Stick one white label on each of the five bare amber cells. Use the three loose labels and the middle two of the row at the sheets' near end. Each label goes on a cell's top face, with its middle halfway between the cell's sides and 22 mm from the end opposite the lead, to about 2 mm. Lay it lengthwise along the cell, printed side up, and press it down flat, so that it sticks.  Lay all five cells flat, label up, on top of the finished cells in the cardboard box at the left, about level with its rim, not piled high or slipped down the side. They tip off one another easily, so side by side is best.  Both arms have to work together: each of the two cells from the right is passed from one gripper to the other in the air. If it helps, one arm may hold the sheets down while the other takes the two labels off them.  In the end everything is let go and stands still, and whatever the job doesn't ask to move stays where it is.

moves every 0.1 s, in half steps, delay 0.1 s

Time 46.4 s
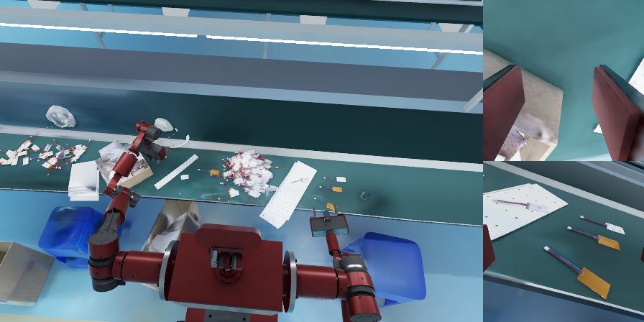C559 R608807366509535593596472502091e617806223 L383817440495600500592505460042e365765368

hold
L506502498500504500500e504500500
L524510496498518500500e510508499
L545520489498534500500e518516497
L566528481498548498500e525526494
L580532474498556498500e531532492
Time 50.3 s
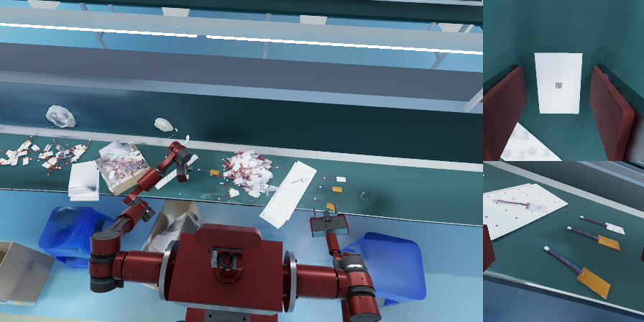C559 R608807366509535593596472502091e617806223 L425835425499600501514501401038e381782363

L500510498
L500506500500500500484
L500502500500500500484
L502502498500498500495
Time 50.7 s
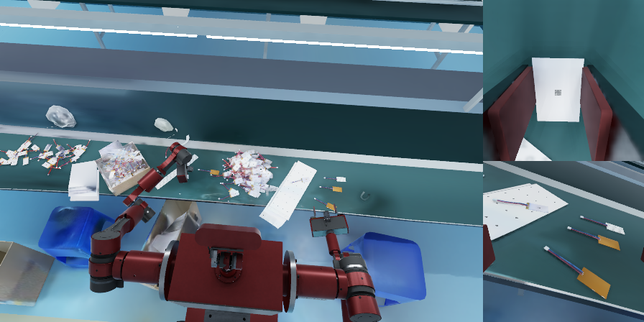C559 R608807366509535593596472502091e617806223 L425836424499600501512501401027e382782362

hold
hold
hold
L500488500498500500507
L500476500
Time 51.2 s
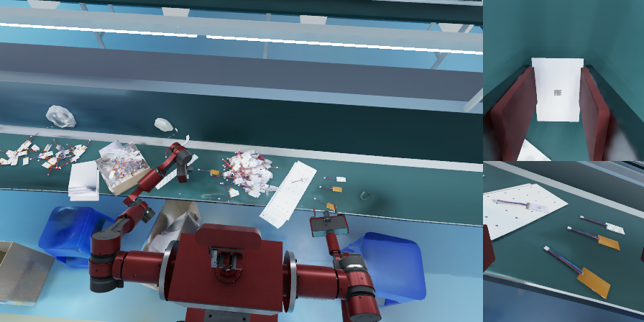C559 R608807366509535593596472502091e617806223 L425836424499600501513501401026e382782362

L500470502
L500472502
L500478500
L500490500
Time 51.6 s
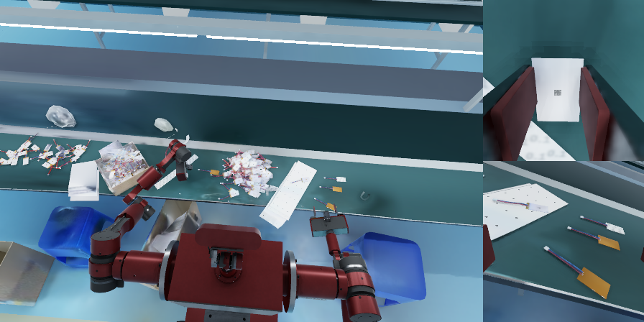C559 R608807366509535593596472502091e617806223 L425831424499600500513500401026e382780364

hold
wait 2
L512500505500502500500e508498503
L543504515500508498500e535492511
L580506526500516496500e569482519
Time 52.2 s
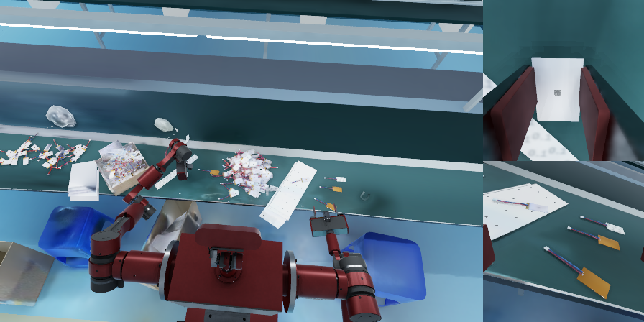C559 R608807366509535593596472502091e617806223 L427830425499600500512500401026e385779365

L610504530500522498500e594470525
L626500527500528498500e608458526
L627494521500530500500e611452520
L613490514502526502500e601452513
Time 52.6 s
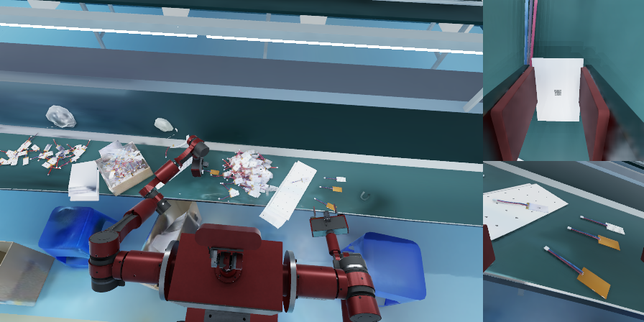C559 R608807366509535593596472502091e617806223 L450832431501600499494499400026e403773369

L592488507502522500500e580460506
L556490502502514500500e548474501
L522494500e518490501
hold
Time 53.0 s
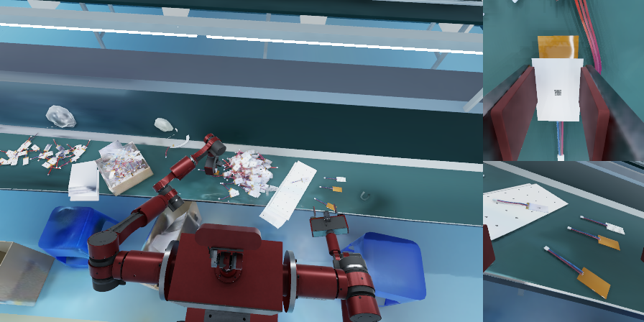C559 R608807366509535593596472502091e617806223 L467830432500600500480500402026e418766371

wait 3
L502502500
L504504500
L506504498500498500500
L506504498
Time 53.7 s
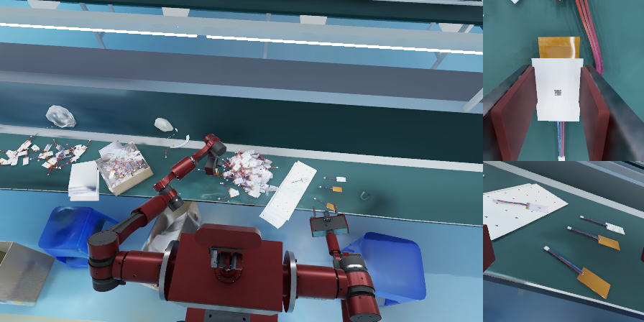C559 R608807366509535593596472502091e617806223 L467830432500600501480500402026e418766371

L504504498
L504504498500498500500
L504502500
L502502500
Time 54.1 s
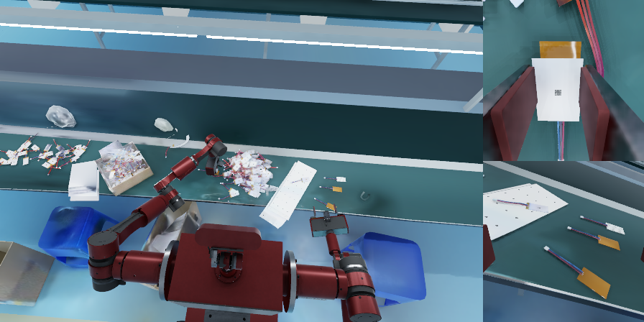C559 R608807366509535593596472502091e617806223 L467831432500600501482501402026e419766371

L500504500
L500506500
L502506500
L500506500
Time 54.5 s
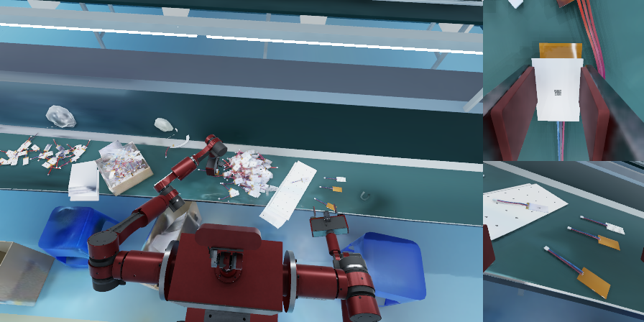C559 R608807366509535593596472502091e617806223 L468832432500600501482501402026e419766371

L500506500
L500504500
hold
hold
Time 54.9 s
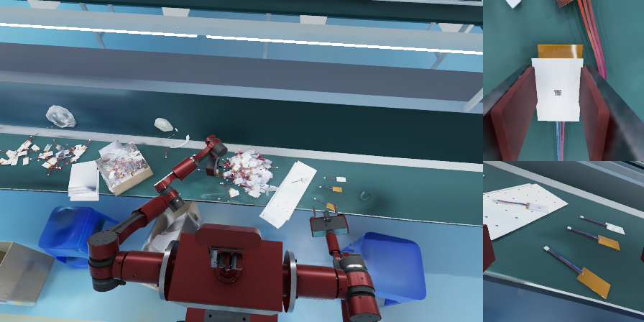C559 R608807366509535593596472502091e617806223 L468833432500600501482501402026e419766371

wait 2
L502500498
L504498498
L504498498
L504498498
L504498498
L502502500
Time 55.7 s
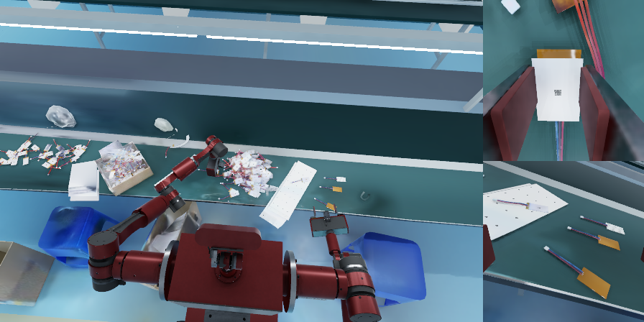C559 R608807366509535593596472502091e617806223 L469833432500600501482501402026e420766370

L500504500
L500504500
hold
hold
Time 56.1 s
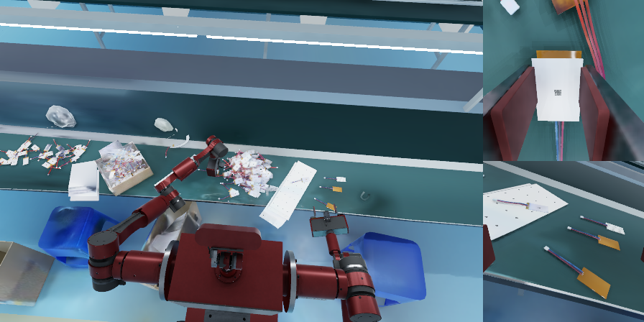C559 R608807366509535593596472502091e617806223 L469833432500600501482501402026e420766370

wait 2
L502500498
L502502496
L502506498
L502508500
L500508500
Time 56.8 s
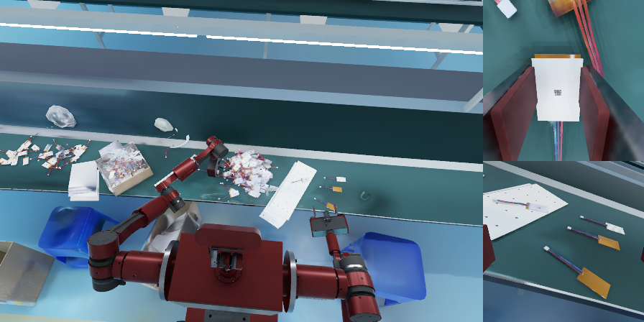C559 R608807366509535593596472502091e617806223 L469834432500600501482501402026e420766370

L500508500
L500506500
L500504498
L500506498
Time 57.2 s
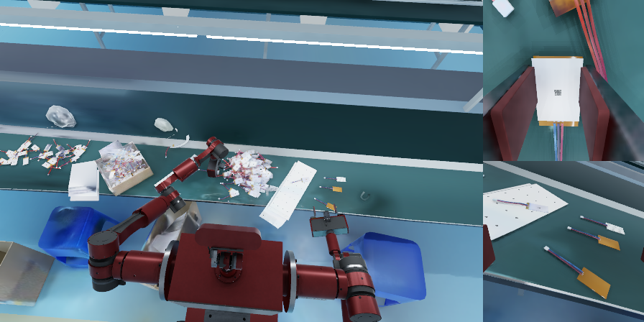C559 R608807366509535593596472502091e617806223 L469835431500600501482501402026e420767370

L500506500
L500500500500502500514
L500500500500502500508
hold
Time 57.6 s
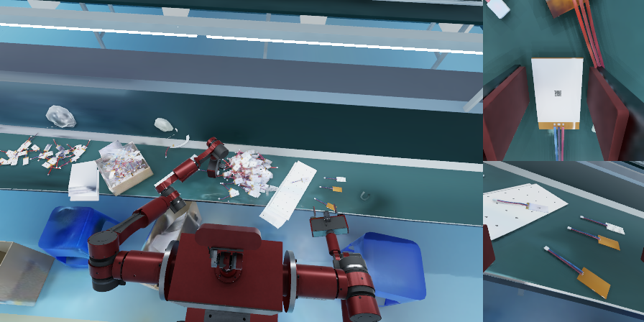C559 R608807366509535593596472502091e617806223 L469836431500600501481501402036e421767370

hold
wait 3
L500488500
L500476500
L500486500
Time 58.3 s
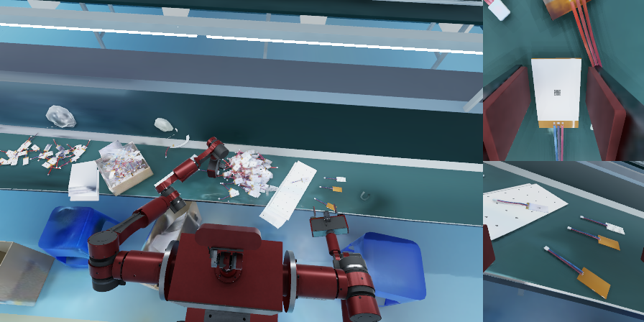C559 R608807366509535593596472502091e617806223 L469834431500600501481501402034e421767370

hold
hold
hold
L500500500500500500474
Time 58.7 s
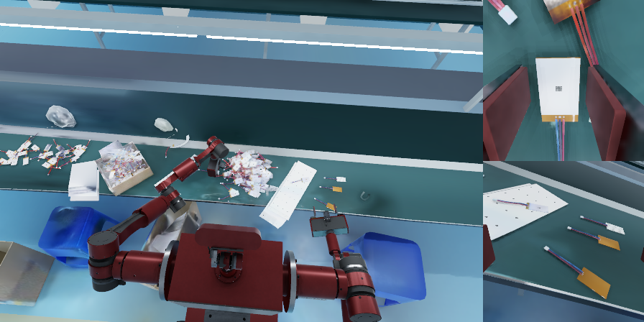C559 R608807366509535593596472502091e617806223 L470833431500600501480501402034e421766370

L500500500500500500474
L500500500500500500495
hold
hold
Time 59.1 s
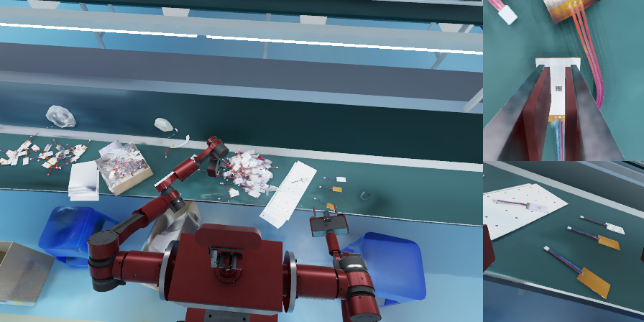C559 R608807366509535593596472502091e617806223 L470833431500600501480501402009e421766370

hold
L498504500
L496508502
L494508502
L494508502
L496506500
L500506500
